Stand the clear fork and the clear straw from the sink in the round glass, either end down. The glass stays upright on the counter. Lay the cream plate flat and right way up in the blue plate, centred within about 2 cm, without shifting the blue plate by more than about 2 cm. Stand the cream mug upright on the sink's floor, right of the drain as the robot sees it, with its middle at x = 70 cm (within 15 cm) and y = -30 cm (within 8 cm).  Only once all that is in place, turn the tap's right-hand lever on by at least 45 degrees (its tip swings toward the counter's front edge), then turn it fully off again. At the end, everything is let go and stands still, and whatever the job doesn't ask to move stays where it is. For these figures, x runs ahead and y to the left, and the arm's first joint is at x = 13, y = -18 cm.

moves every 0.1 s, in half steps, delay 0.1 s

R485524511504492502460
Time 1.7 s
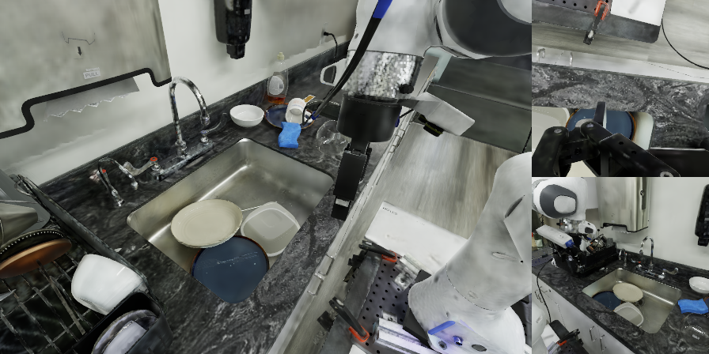C541 R537576319496596474457474413089e650495294

R472548522506486503460
R461564529508480503460
R457576536510476503460
R452582540512474503463
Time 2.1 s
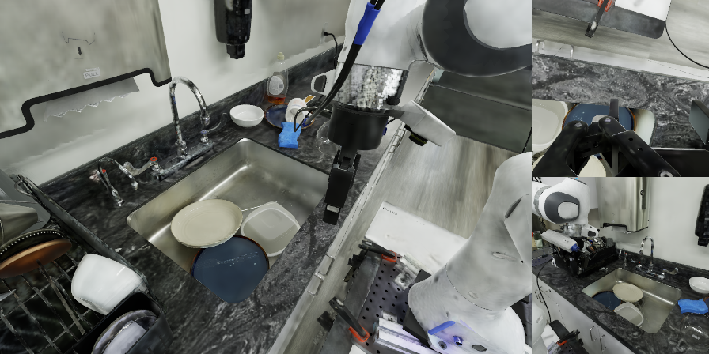C541 R534581321495597475462475411063e647493296

R450584542512472503472
R461566533510476501481
R461566533510476501490
R458566536512476503500
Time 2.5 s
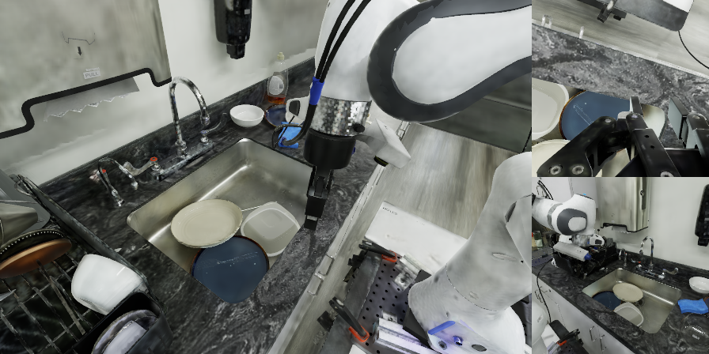C541 R528593326496598478472478407031e636488301

R452572540512474503500
R461560533510478501500
R459564534510478501500
R455566536510476501500
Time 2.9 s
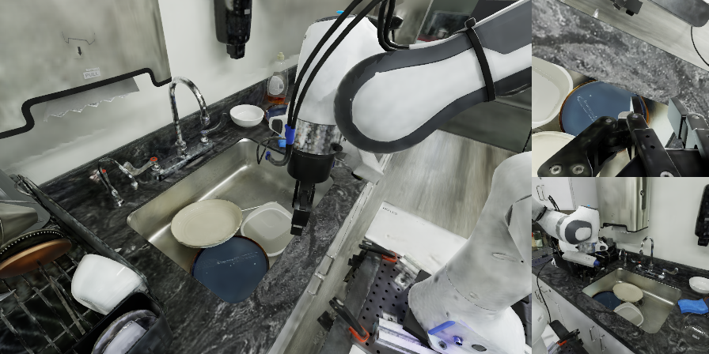C541 R523603330497598482481482403030e625485305

R448572541512474503500
R455558534510478501500
R453562534510476501500
R448566537510476501500
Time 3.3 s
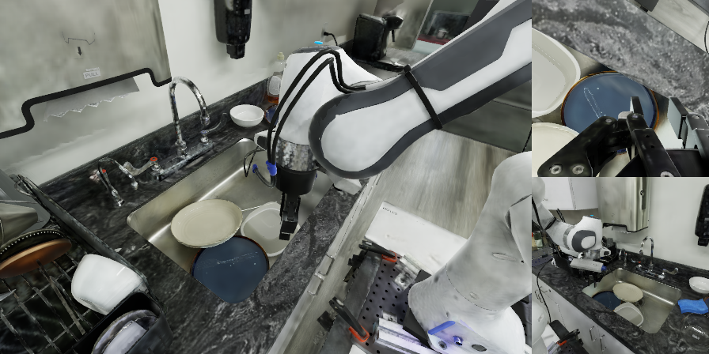C541 R518613334498599487491487401030e614483309

R444572541510474501500
R453560534508478501500
R449564535508476501500
R446568539508476501500
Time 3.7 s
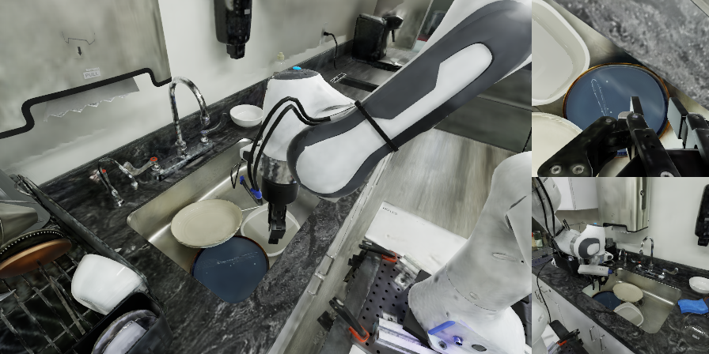C541 R513622338498600490501490400030e601484314

R440574543510474501500
R450562538508478501500
R448566539508478499500
R446568543510476501500
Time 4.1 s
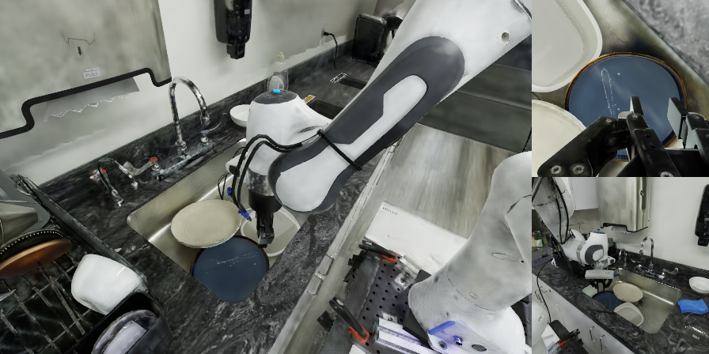C541 R507632342499600494511494401030e588487319

R443570547510474501500
R450562542508478501500
R461560535506484501500
R469554529506488501500
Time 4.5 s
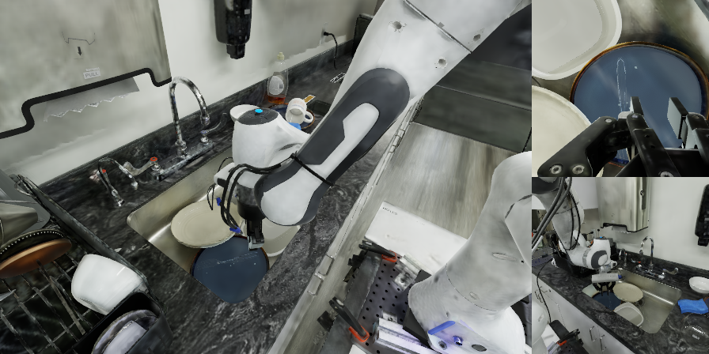C541 R501641346500600497520497402030e578492323

R476550524504490500500
R478542520504490500500
R480534518504492502500
R480528518504492502500
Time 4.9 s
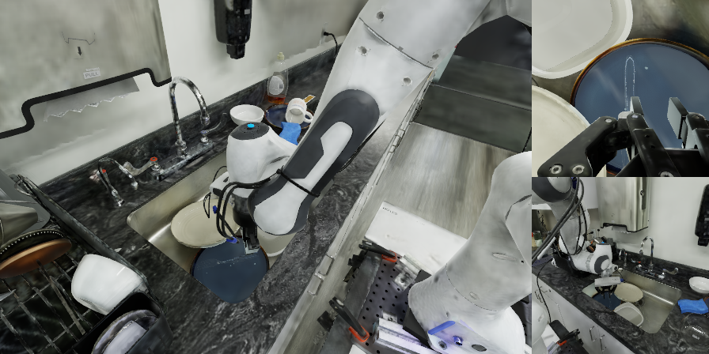C541 R499649347501600498523498403030e571496325

R484522519504492502500
R484520517504492502500
R484520517504494502500
R486520517504494502500
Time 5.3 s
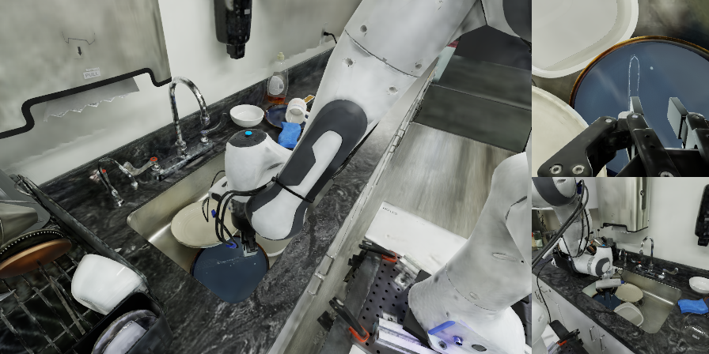C541 R498652348501600498525498403030e567498327

R486514517504494502500
R489508515504494502500
R489504515504494502500
R489500513504494502500
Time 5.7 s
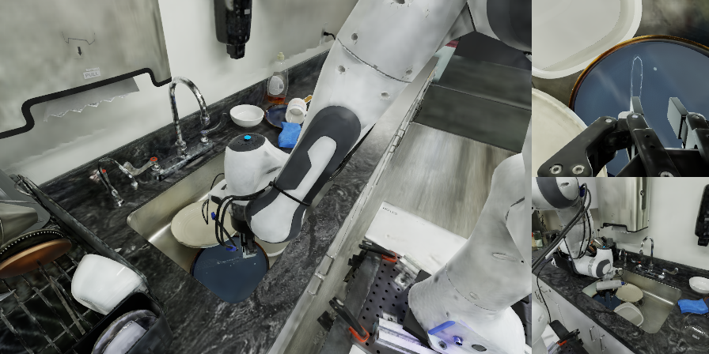C541 R498654348501600498525498403030e566499327

R489500513504494502500
R491500513504496502500
R493500509
R495500506
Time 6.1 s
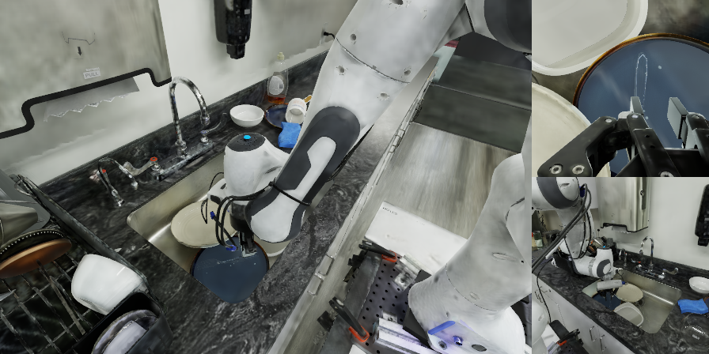C541 R497654349500600500526500404030e565500327

hold
hold
hold
hold
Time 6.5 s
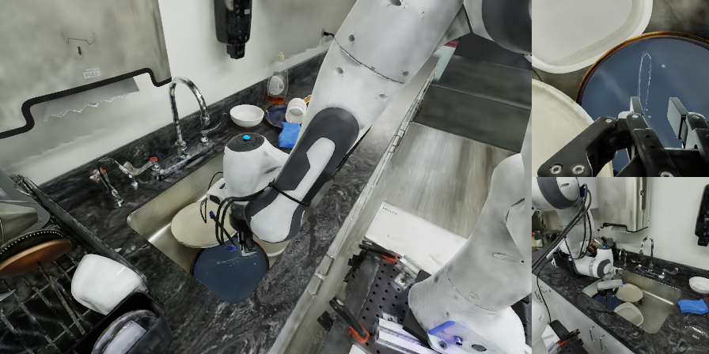C541 R496654350500600500527500404030e565500327

hold
R500520500
R500538500
R500550500
R500546500
R498540500
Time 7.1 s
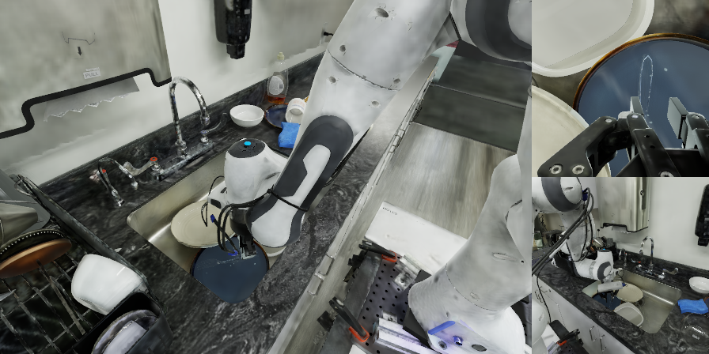C541 R497659350499600500527500404030e562502328

R496530502
R496524502
R496522502
R498518500
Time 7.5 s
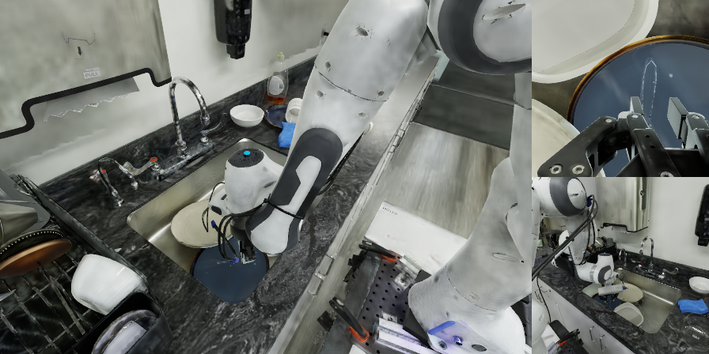C541 R497664350500600500527500404030e559505329

R498518500
R498518500
R498516500
R498512500
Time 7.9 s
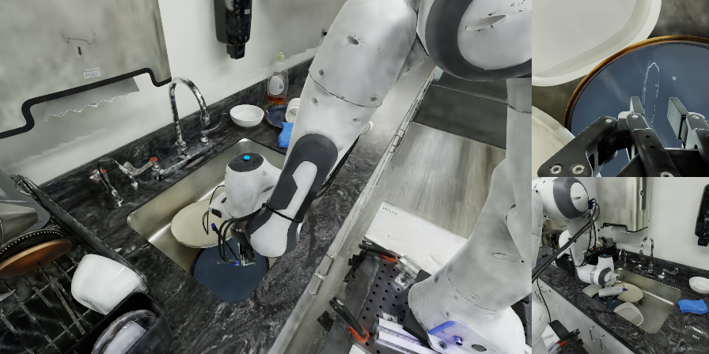C541 R497666350500600500527500404030e557507330

R498506500
hold
hold
hold
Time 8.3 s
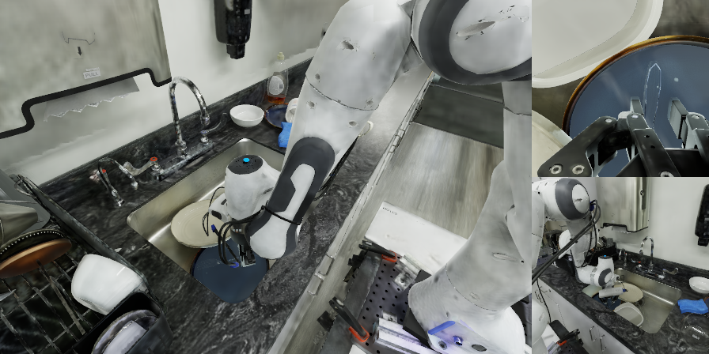C541 R496667350500600500527500404030e556508330

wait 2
R500500500500500500470
R500500500500500500470
R500500500500500500472
R500500500500500500482
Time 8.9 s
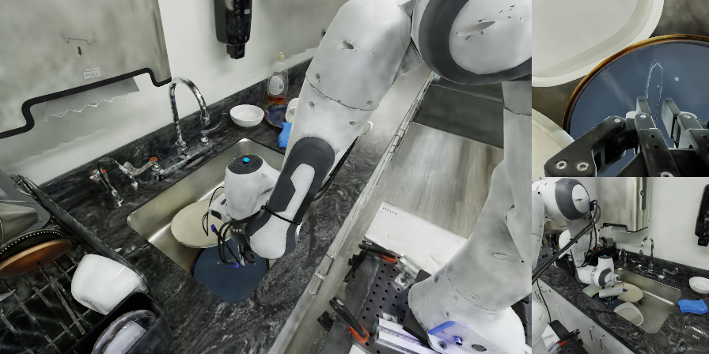C541 R496667350499600500527500404016e556508330

R500500500500500500488
R500500500500500500488
R500500500500500500488
hold
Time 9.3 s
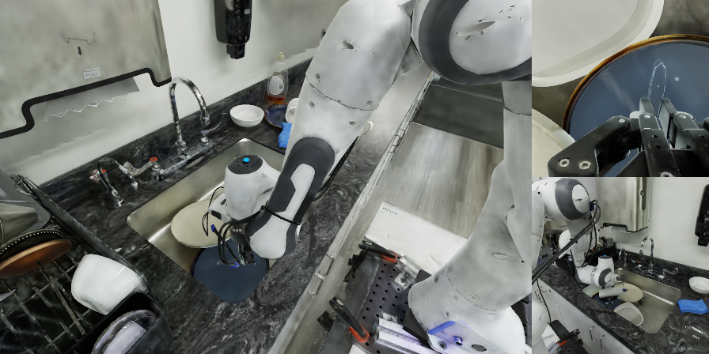C541 R496667350499600500527500404013e556508330

hold
hold
hold
R500468500
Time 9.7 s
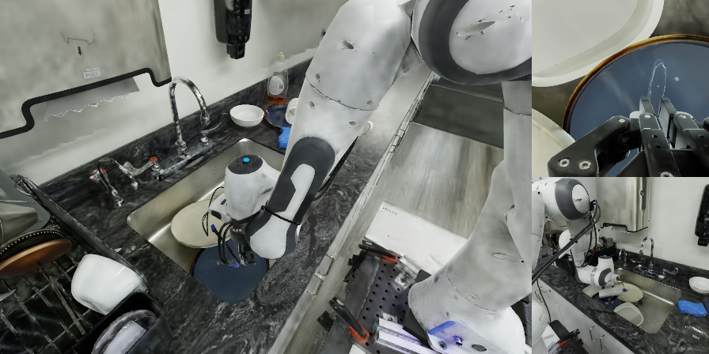C541 R496667350499600500528500404013e557507330

R500436500
R505392507502500498490
R517356512502498496490
R541342536511492493490
R563344556517488490490
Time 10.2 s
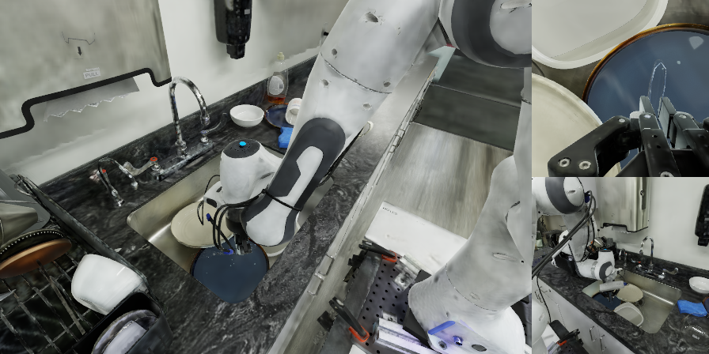C541 R494656353499600502529502404013e563502328

R582360574521484488490
R589374582525484486490
R591386585526484484490
R589390584526484484490
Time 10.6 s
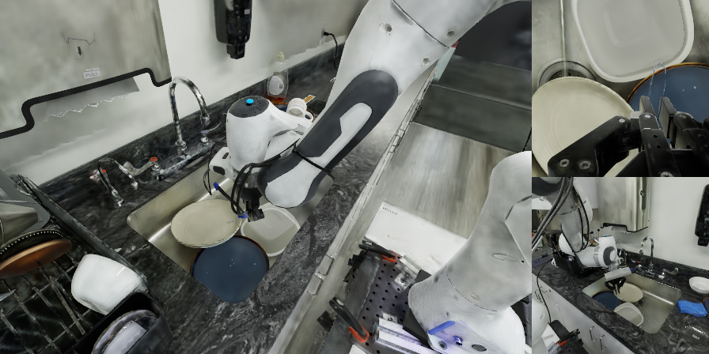C541 R501636367503599515539513409013e578492325

R587394584528484484490
R589396584530484483490
R594402587530484483490
R596404591532486481490
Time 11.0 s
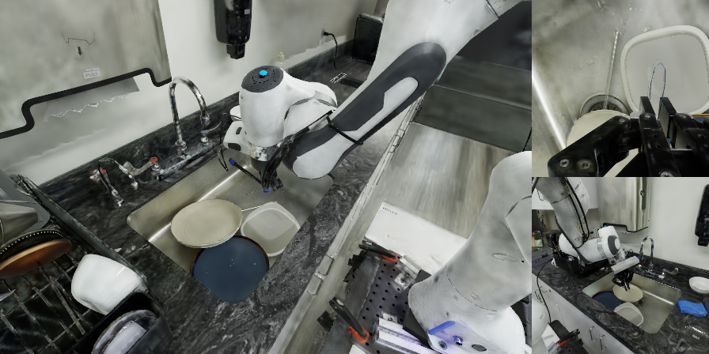C541 R511621383508595531550523416013e590487323

R591418581528488482490
R584430570526490484490
R577438559521492486490
R561456538515496489490
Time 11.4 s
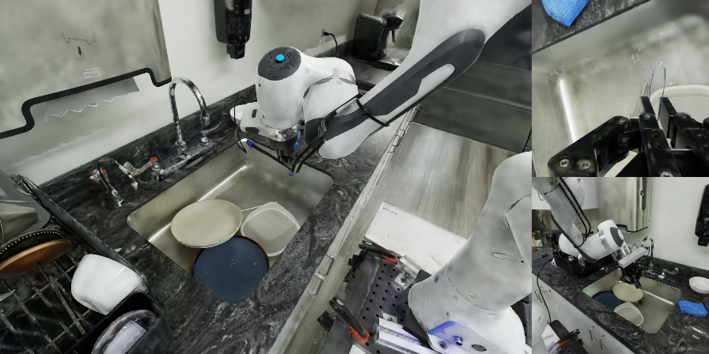C541 R522609397513588546558531425013e598485321

R559458538515496489490
R562456544517494488490
R569450553521494486490
R561458540517496490490
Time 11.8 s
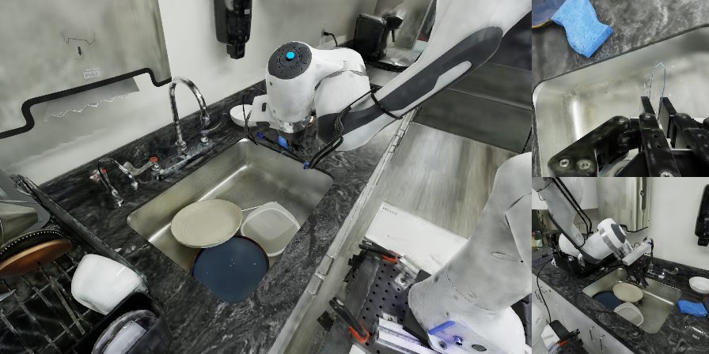C541 R528603406516582555564534431013e603484320

R563458540517498490490
R564456544519496490490
R569452553521496488490
R561462540517498492490
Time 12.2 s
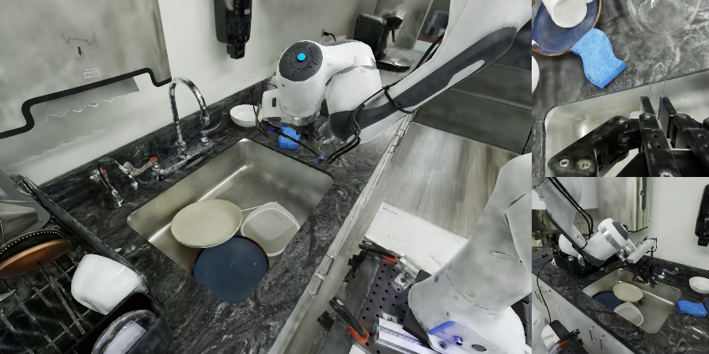C541 R535598414519575564569536437013e606484319

R563462540517498490490
R564458542519498488490
R570454551521498486490
R559464538517500490490
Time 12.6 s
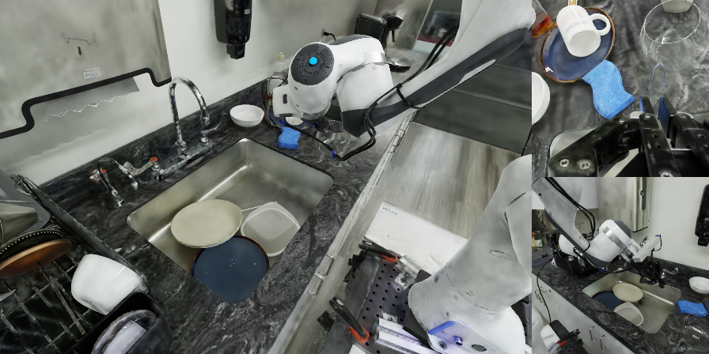C541 R542592423521567571573537443013e609484319

R561464540517500490490
R562460544519498490490
R569456553523498488490
R561464538519500490490
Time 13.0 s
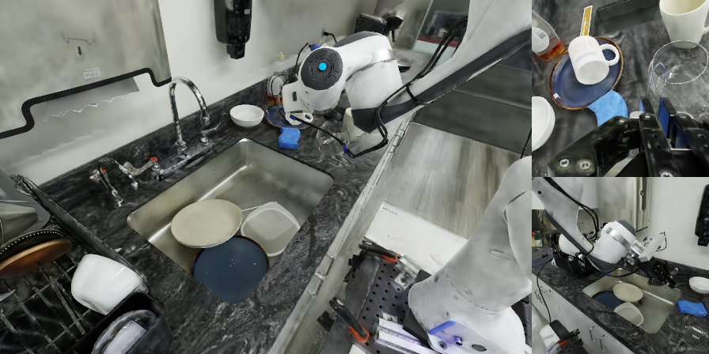C541 R549587431523558578577538449013e610484319

R561464538517500490490
R560460542519498488490
R567454552521498486490
R557464539517500490490
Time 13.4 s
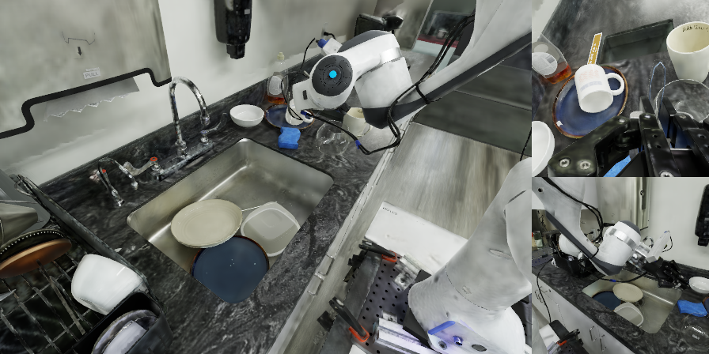C541 R557582439525548584582536455013e611484319

R556462543517500488490
R556458547517500486490
R561452558520498484490
R550460549515500487490
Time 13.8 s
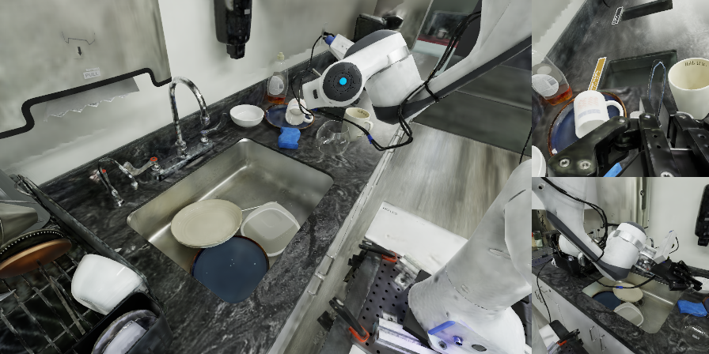C541 R564577447526539588586533460013e612484319

R549462553513500485490
R549460561514498481490
R552458571514496475490
R543468558510498479490
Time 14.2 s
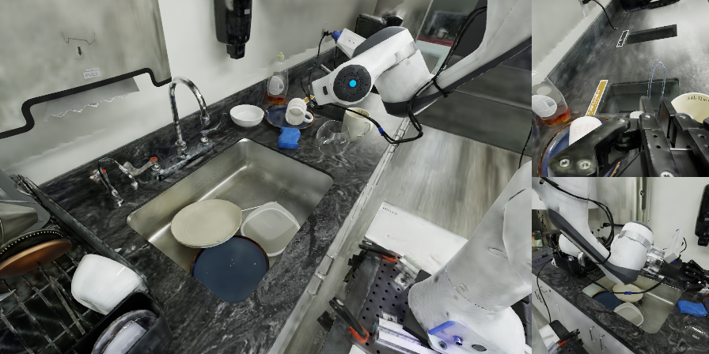C541 R571571455527530592589529465013e612484320

R535472557501496472490
R525470561491494463490
R506482549477490462490
R491496535467488465490
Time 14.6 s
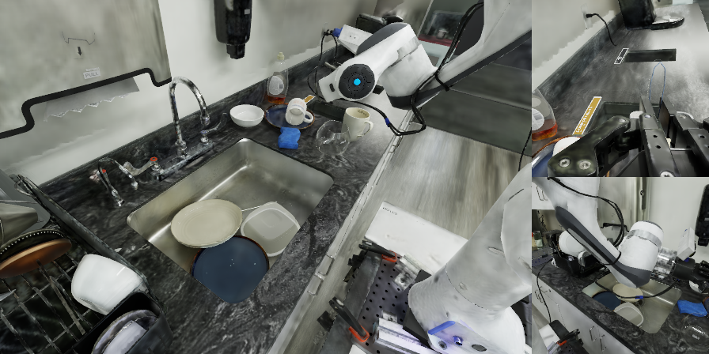C541 R576567463528525593593516468013e611484322

R480528518463488468490
R475552506460488472490
R480578498468492479490
R488592495477496488490
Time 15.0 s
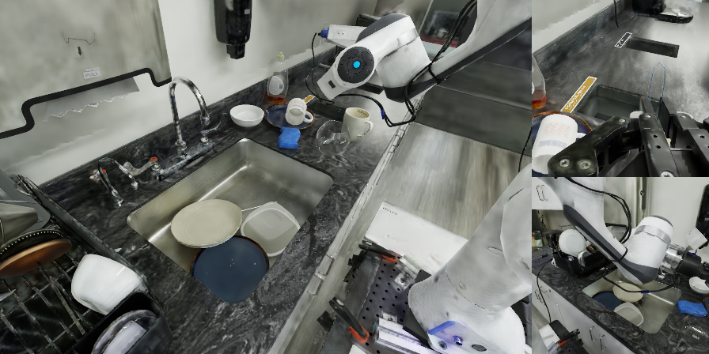C541 R573570465526535590596495474013e608485325

R496586496485500493490
R499588494490502497490
R497582492
R495576491
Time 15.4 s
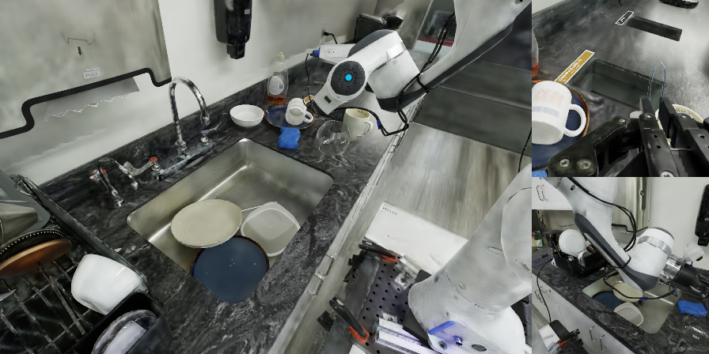C541 R572583464527540588596487476013e603486330

R495554493
R495544491
R497536492
R497532492
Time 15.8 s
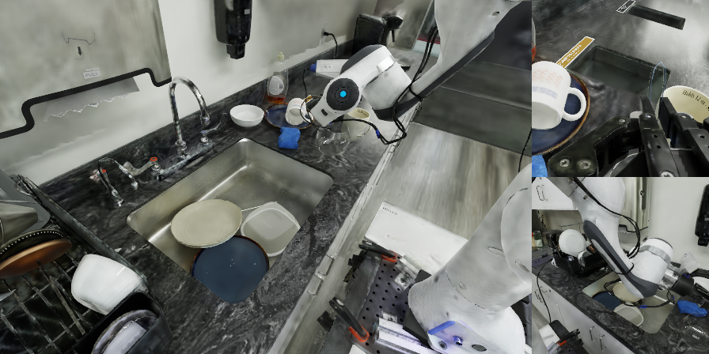C541 R572592463527541587596487476013e598488334

R497530492
R499526492
R499522492
R499520492
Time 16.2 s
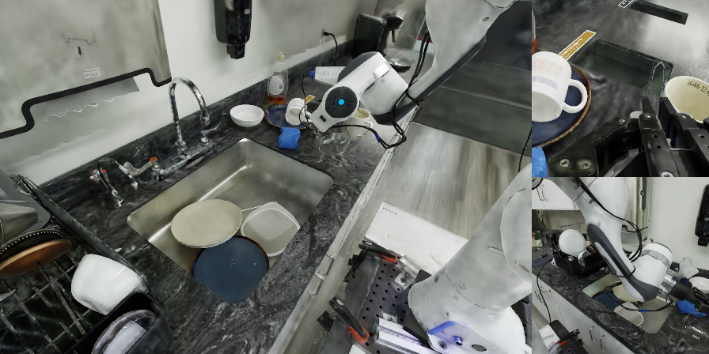C541 R572597463527542587596487476013e596489335

R499518492
R499518492
R499512494
R499506494
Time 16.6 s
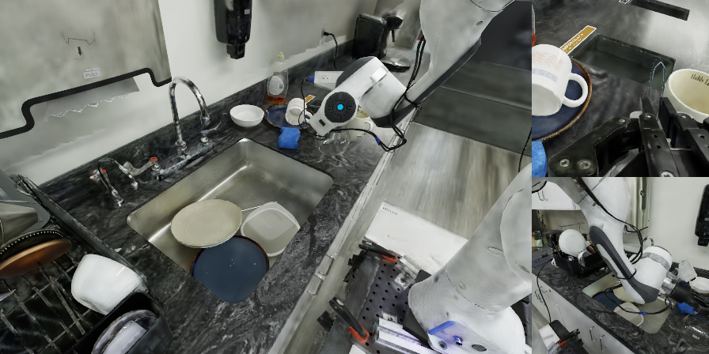C541 R572600462527542587596487477013e595489337

R500500496
R500498496
R500496496
R500498496
